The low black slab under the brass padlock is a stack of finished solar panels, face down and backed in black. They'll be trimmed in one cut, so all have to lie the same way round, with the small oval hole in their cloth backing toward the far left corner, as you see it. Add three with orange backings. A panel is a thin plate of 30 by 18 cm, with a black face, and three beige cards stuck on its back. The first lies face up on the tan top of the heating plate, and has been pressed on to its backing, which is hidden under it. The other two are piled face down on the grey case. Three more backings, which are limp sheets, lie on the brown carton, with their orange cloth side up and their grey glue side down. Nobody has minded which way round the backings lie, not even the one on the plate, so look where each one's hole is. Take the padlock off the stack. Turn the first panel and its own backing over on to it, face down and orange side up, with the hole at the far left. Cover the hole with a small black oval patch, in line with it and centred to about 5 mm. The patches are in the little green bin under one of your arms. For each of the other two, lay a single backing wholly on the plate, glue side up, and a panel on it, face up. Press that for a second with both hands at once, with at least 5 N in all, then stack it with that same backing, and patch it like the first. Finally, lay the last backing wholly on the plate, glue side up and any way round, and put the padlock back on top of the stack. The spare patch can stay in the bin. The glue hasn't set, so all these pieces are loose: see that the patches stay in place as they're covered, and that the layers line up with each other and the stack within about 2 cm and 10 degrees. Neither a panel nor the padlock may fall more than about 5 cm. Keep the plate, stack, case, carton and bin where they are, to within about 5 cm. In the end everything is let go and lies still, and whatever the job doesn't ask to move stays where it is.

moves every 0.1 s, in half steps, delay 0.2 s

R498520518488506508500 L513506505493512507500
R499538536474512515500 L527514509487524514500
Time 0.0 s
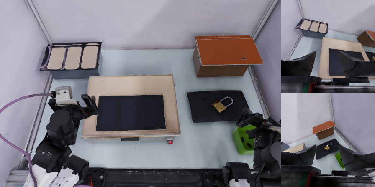C557 R597661330532497595592524470086 L439668352497514599598481506086

R500556553463518521500 L540518514482536521500
R522560551459536522500 L550514514479546524500
R534554544464544525500 L556504513481550523500
R520544543470536527500 L557502511483552523500
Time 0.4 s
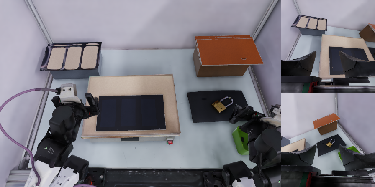C557 R594669338531517594591523466086 L442673354505525597599489498086

R513542546472532529500 L558502508485554524500
R509544547472530529500 L556502507485554524500
R507546548472528529500 L556498507485554522500
R502546549472526529500 L554498507487552522500
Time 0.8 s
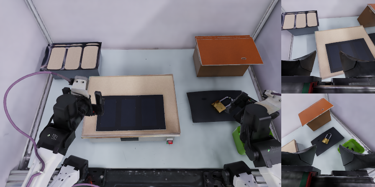C557 R595679346542539582582523447086 L449676357522539590597498477086

R498544549471524531500 L554500507485552522500
R496544550469524531500 L552504504485552522500
R494546550469524531500 L552500504485552522500
R494550548467524530500 L552500504485554522500
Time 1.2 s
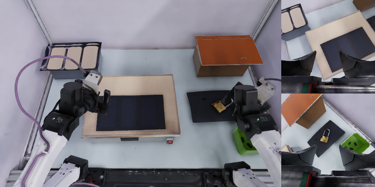C557 R595688355545560566572519434086 L456680360535553577590504457086

R495548546467524530500 L555504503485554522500
R495550544465524530500 L555506501483554521500
R494552542463524529500 L553508500483554521500
R494554540462524529500 L551508500482554521500
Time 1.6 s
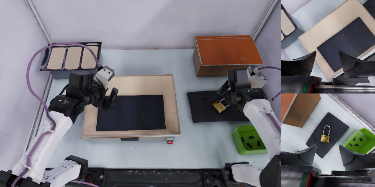C557 R594697365542577548563514423086 L462683362543565562578507438086

R494546529466522526500 L551508500482554521500
R496538520469520522500 L550510496480554520500
R497526505476516518500 L550510494480554518500
R498514500481514513500 L549512491478552518500
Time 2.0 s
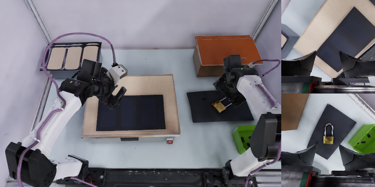C557 R593706374536588530554506416086 L469686366546577544562508422086

R499508494486512509500 L547512491478552518500
R502504490488510508500 L547512489476552520500
R504500489491508504500 L546512487474552519500
R506498489493506503500 L544512484474552519500
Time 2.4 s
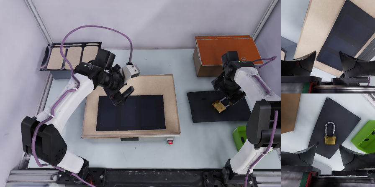C557 R592709376533592522551503414086 L475689368545586526543505410086

R506496489496506501500 L540514482472552519500
R506494489496506501500 L537512479472552519500
R506494489496506501500 L533512478472548519500
R506494489496506501500 L527512475472544517500
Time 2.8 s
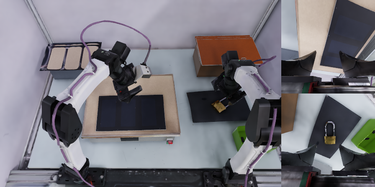C557 R592709375532592521550502413086 L482692372538592507522498403086

R506496491 L517512469474534515500
R504500493 L507510467477524512500
R501500496 L499508465482516509500
L496506471484512507500
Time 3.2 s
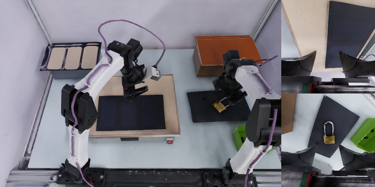C557 R593708374532593519548501412086 L487696373531595493507490401086

L497506477489508504500
L500504480491508502500
L500504480494506501500
L500506480494506501500
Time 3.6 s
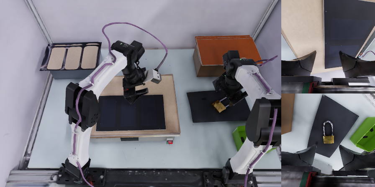C557 R593708374532593518548501412086 L487698371529595489505487401086

L500510480494506501500
L502510482494506501500
L503510484496506499500
L503510486496506499500
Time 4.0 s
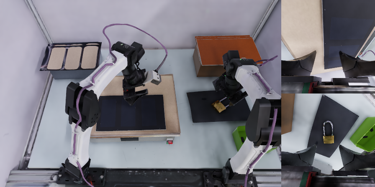C557 R593708374532593518548501412086 L486699371528595487505485401086

L503512486496506499500
L503516486496506499500
L503516486496506499500
L503516486496506499500
